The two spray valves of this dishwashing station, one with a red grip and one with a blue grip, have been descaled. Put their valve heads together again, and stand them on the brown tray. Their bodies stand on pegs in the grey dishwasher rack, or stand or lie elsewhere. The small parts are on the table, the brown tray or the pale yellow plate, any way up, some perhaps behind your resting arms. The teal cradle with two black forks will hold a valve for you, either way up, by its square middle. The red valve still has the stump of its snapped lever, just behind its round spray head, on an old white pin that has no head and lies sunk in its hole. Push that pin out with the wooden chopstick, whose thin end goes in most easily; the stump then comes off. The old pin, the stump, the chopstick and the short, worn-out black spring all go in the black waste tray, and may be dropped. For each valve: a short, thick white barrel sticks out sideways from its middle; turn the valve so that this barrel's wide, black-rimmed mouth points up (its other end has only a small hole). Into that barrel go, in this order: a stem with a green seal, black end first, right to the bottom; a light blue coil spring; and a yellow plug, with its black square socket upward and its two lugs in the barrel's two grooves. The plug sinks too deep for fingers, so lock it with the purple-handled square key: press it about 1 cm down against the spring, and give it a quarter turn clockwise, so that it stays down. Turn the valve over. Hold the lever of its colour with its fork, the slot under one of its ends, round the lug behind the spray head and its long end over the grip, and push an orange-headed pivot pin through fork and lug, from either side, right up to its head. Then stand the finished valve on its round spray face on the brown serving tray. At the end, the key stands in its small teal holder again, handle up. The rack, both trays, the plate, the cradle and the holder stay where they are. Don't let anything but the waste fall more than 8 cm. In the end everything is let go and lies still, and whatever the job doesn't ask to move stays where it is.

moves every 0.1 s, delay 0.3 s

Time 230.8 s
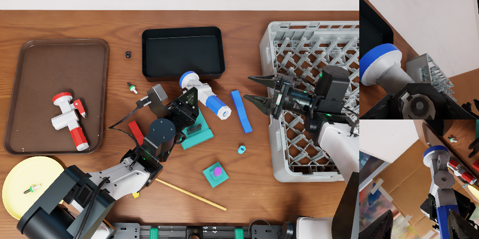C570 R544673339413521544486576436048 L507681338543516589551414491037

R503487503506501499500 L503483499505510522490
R503488502505501499500 L503483500505510523490
R503489501504501499500 L504484500505510523490
R502490501504501499500 L505484500505511524490
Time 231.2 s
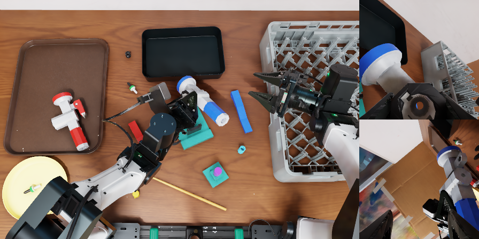C570 R545672340413520545487578439048 L506684336544531584568427491037

R502492502 L505485500506511524490
R501495502 L506485501505511524490
R501496502 L506487502504511524490
R501498501 L506486503504511524490
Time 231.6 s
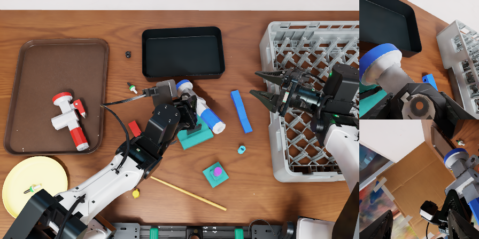C570 R545670340413520546487579441048 L506685334543545578582444488037

R500498501 L506486503504511525490
L506489502504511526490
L504493503504511526490
L502503503503510526490
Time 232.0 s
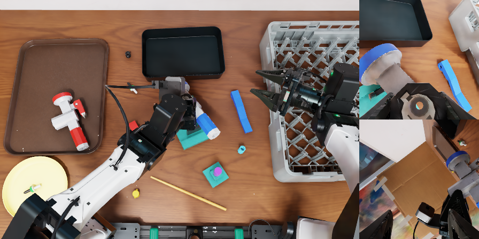C570 R545669340414519546487580442048 L506685333537560571592468479037

L501508502503509524490
L501507503504507519490
L501506503504505513490
L501504505504503508490
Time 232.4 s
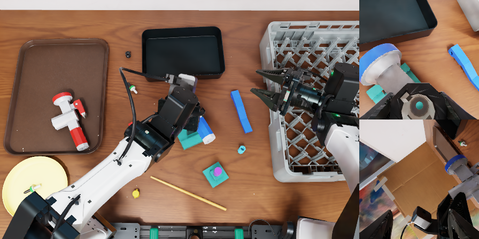C570 R545669340414519547487580442048 L506686332529569566595490470037

L502505504504502506490
L502507504503501504490
L501511502502501504490
L500515500501501505490
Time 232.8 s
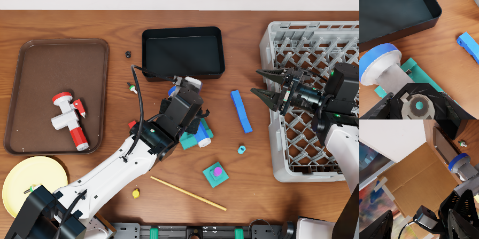C570 R545669340414519547487580442048 L506688332526570566594497466037

L498517498500501506490
L497517497500501506490
L497516496500501506490
L497514497500501506490
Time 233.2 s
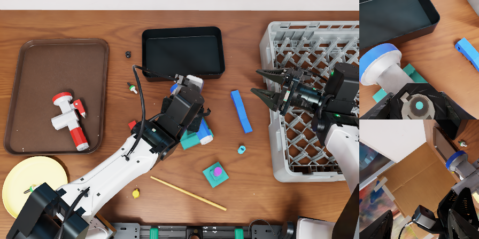C570 R545669340414519547487580442048 L507688334527569568594497466037

L497514497500501506490
L497514497500500506490
L497513497500500506490
L496511497499500505490
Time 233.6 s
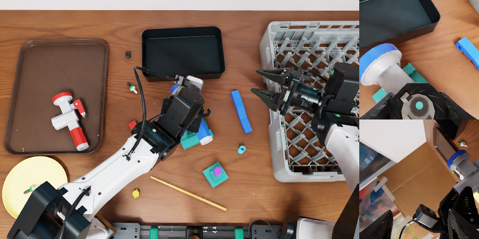C570 R545669340414519547487580442048 L507689333527569568594497466037

L497506499
L498502499
L499502499
hold
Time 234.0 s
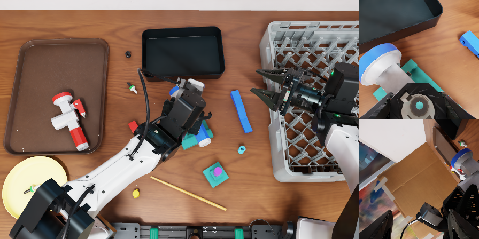C570 R545669340414519547487580442048 L506691333524570567594501466037

hold
hold
L501503499
L502506499
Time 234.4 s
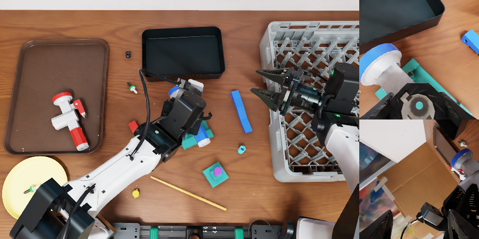C570 R545669340414519547487580442048 L506692333523570568594502466037

L502506500
L502503501
L501499501
L501498501
L501498501
L501498501
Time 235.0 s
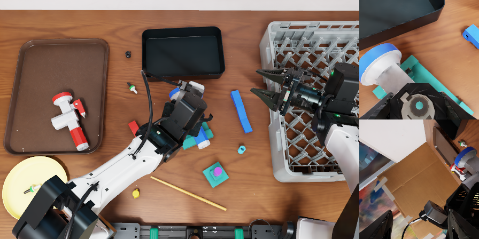C570 R545669340414519547487580442048 L506694332523571567594503465037

hold
hold
L499500502501499498490
L498501503501499497490
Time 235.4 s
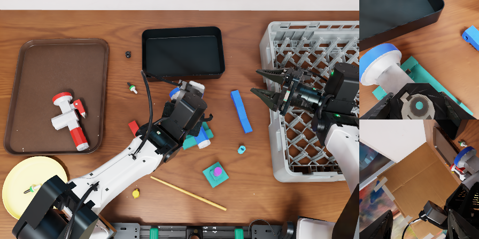C570 R545669340414519547487581442048 L507694332523571567594502465037

L497505502
L497507500
L498509500
L499510501
L499511501
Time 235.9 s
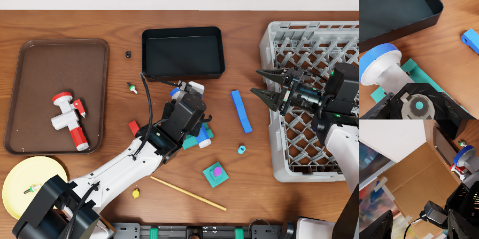C570 R545669340414519547487581442048 L507694333524569568594501465037

L499511500
L500511499
L501511498
L500511499
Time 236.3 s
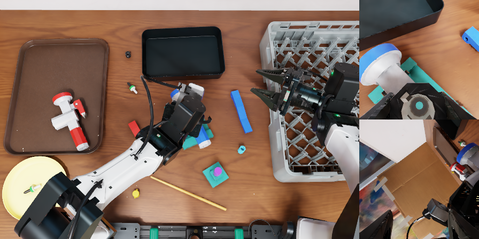C570 R545669340414519547487581442048 L507697333524569569594501465037

L500512500
L500511500
L500508500
L500504500
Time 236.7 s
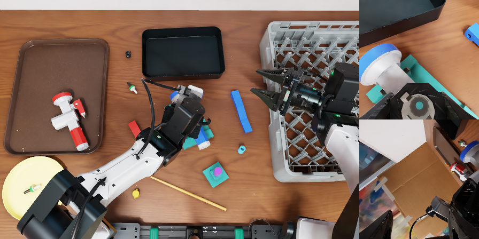C570 R545669340414519547487581442048 L507700333524569569594501466037

L500503500
L500503500
L500502500
L500502500
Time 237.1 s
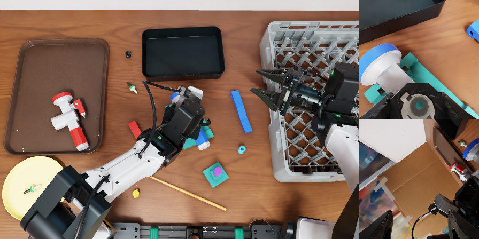C570 R545669340414519547487581442048 L507701333524569568594501466037

L500502500
L500502499
L501502499
L501502499
L501502499
hold
L501502499
L500500500
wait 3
L501500499500500500530
L501500499500500500530
L501500500500500500525
hold
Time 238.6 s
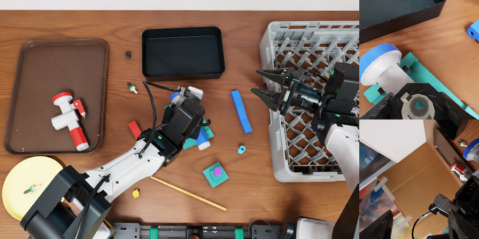C570 R545669340414519547487581442048 L507701333524569569594501467039

hold
hold
hold
hold
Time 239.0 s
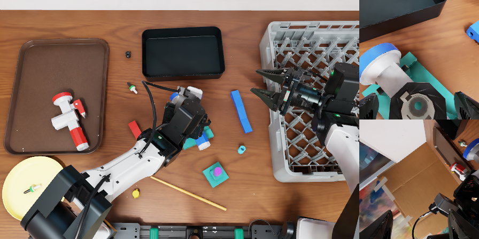C570 R545669340414519547487581442048 L507701333524569568595500467066

hold
L499493496
L497486492501501500500
L493474481
L491460472503501498500
L485444483503493497500
L478437499503485496500
L475447518503477496474
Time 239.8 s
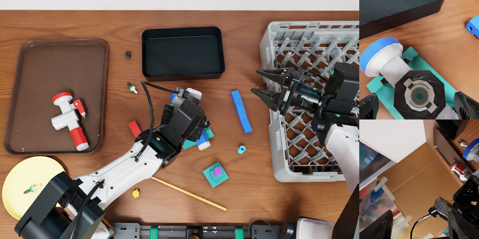C570 R545669340414519547487581442048 L506698329524570567594500466066

L475455528504473494474
L467475530502470496488
L465491529500468498500
L465501528500468498500
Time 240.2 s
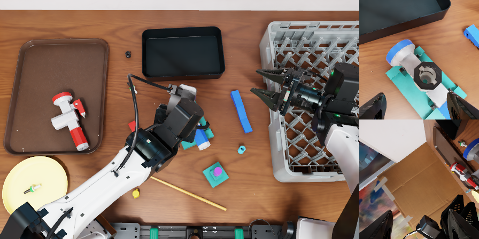C570 R545669340414519547487581442048 L500682327515571568598499479041

L465502528501468497500
L465503529502468497500
L467503530503468496500
L468508531504468496500
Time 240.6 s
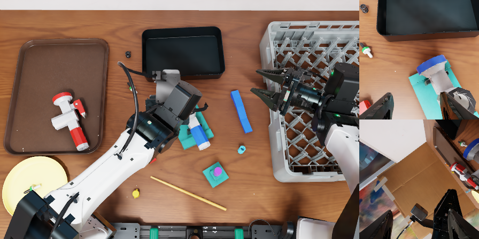C570 R545669340414519547487581442048 L490685335495575567600499508040

L468511531505468496500
L476505522505476498500
L478510518504479499500
L478515517504480499500
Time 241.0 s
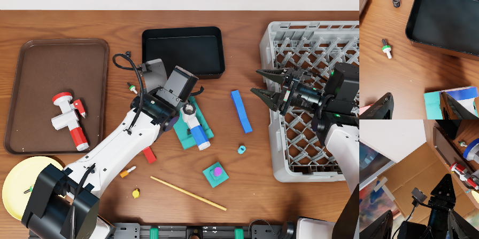C570 R545669340414519547487581442048 L483689343480576562594497533040

L475524519503478499500
L480515515503483500500
L483513513503487500500
L486511512504490500500
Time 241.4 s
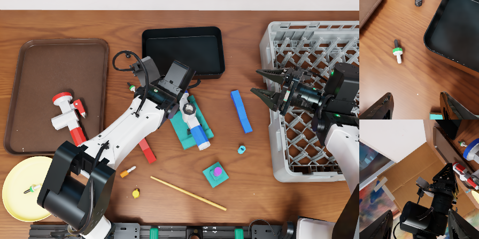C570 R545669340414519547487581442048 L477697348469576557586497551040

L485515510502491501500
L485516507501492502500
L486513505501493502500
L488507504502494502500
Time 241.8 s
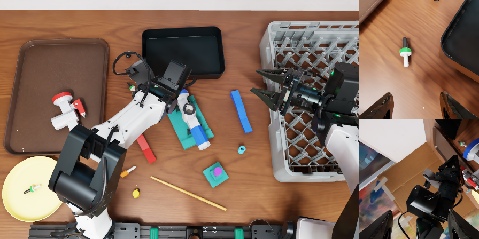C570 R545669340414519547487581442048 L473706350464577552580497560040

L488506503501496503500
L488506503501497503500
L486508502500497503500
L486510501499498503500
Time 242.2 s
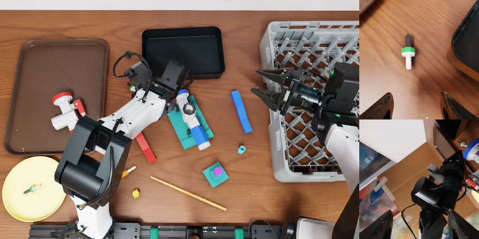C570 R545669340414519547487581442048 L471710351462578550578498563040

L486511500498498504500
L487512498497499504500
L488511497497500504500
L489507497498500504500
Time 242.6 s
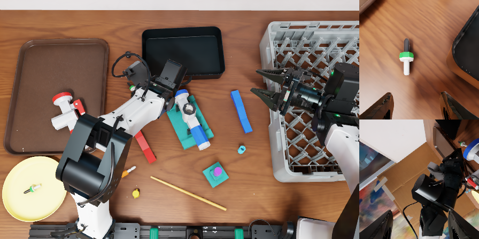C570 R545669340414519547487581442048 L470712353462578550577496564040

L490506496498500503500
L491506495498499503500
L491506495498499503500
L491506495498499503500
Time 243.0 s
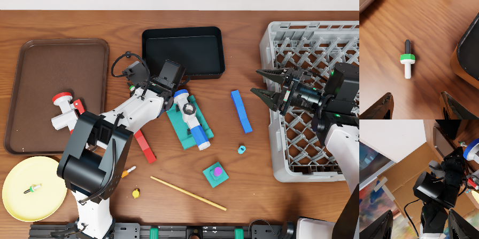C570 R545669340414519547487581442048 L469713353462578550577497563040

L492504496498499503500
L494502498
L496500499
L497500499
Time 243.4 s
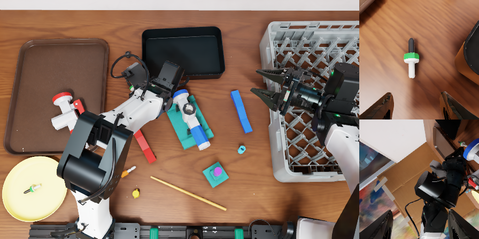C570 R545669340414519547487581442048 L468715352461578549577499564040

L498500499
hold
hold
hold
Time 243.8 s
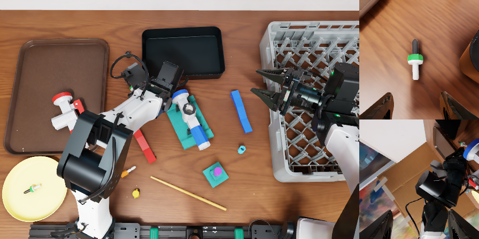C570 R545669340414519547487581442048 L467715352460578548577500564040

hold
L497506503
L494511506
L494509506
L495509506
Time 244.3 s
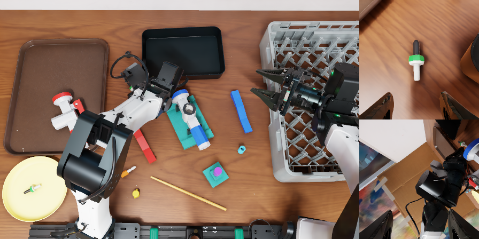C570 R545669340414519547487581442048 L467715352459577548577501564040

L498507507
L498508508
L499506505
L500505505
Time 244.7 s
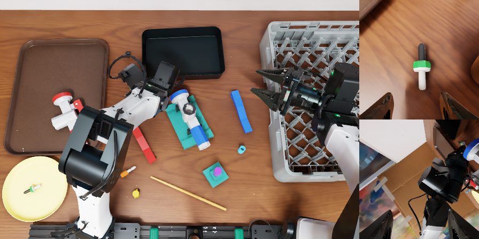C570 R545669340414519547487581442048 L464718354458577547576502565040

L501505506
L500507506
L499507506
L500506505
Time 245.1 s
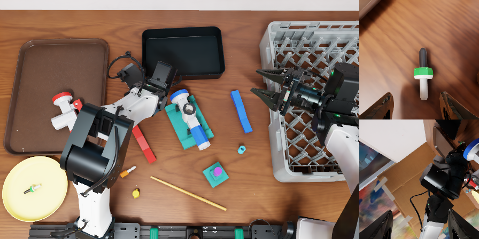C570 R545669340414519547487581442048 L463720355457577547576502565040

L502504504501502498500
L504502503501502497500
L505501502501502497500
L505500502501501497500
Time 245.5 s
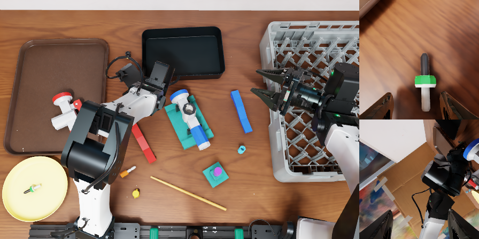C570 R545669340414519547487581442048 L461722356457577548576503565040

L505500503501501497500
L504499503
L503499502
L502499501
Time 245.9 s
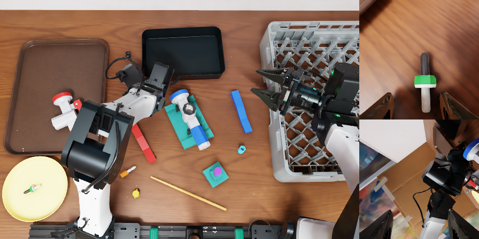C570 R545669340414519547487581442048 L462723356458577548576502564040

L501499501
hold
hold
hold
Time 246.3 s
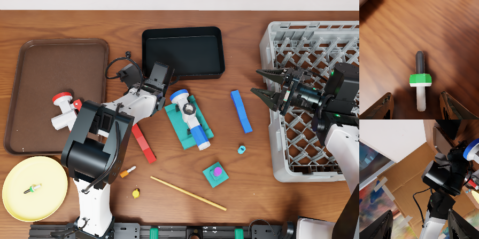C570 R545669340414519547487581442048 L462723357459578548577500564040

L500499501500500500494
L500499501500500500494
L500499501500500500488
L500499501500500500488
L500498501501500500488
L500499501501500500488
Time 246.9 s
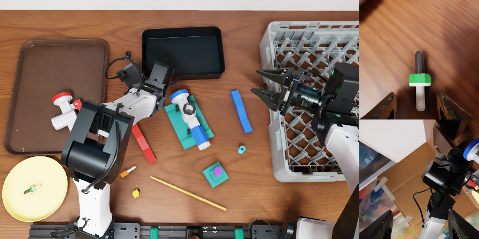C570 R545669340414519547487581442048 L462723357459578548577500564033

L500499500500500500489
L500499500500500500491
L500499500500500500493
L500499500500500500495
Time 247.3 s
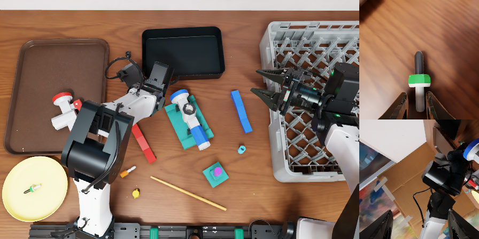C570 R545669340414519547487581442048 L462723357460577549577500564012

L500499500500500500495
L500499500500500500495
L500499500500500500495
L500499500500500500504
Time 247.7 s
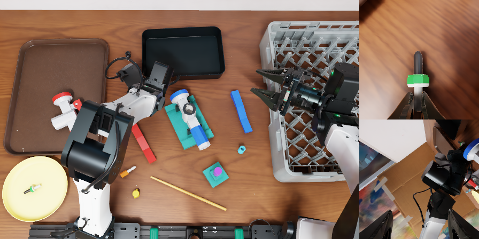C570 R545669340414519547487581442048 L462723357460577549577500564007

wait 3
R499504496499499496500 L500484499501499499500
R497508493498499491500 L501469498
R498505495501499490500 L502465501503499498500
R499503496505498486500 L507459498504499492500
R499507493504498483500 L510458490502499488500
R498510491504498480500 L511457484500499485500
R499511491505498478500 L514459482499498482500
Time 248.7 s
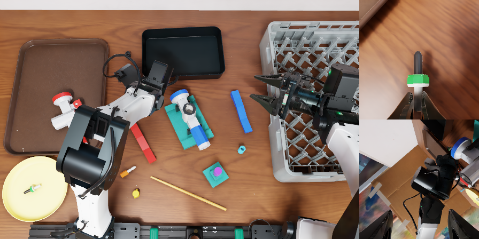C570 R545672337415528544491576435048 L461718353459579545577504564007

R500513491504498476500 L517462479496498480500
R502512494504498479500 L518470486497497482500
R502515492503498477500 L522467490497497479500
R502518489500499475500 L524465487495496477500
